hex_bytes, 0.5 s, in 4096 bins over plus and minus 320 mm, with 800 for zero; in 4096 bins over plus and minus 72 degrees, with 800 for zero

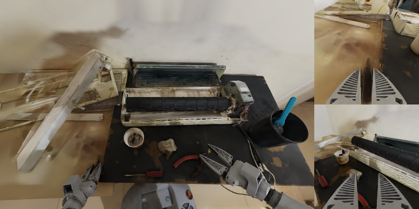R 261 643 104, -62 43 65, 72 0 69, 58. L -309 805 49, -1 70 72, 97 -16 16, 32. Base. Camera 798, 3 87 49, 100 -4 0

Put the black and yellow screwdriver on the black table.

8008008008008008007F87FD81D8137F47FF807FFF800800800
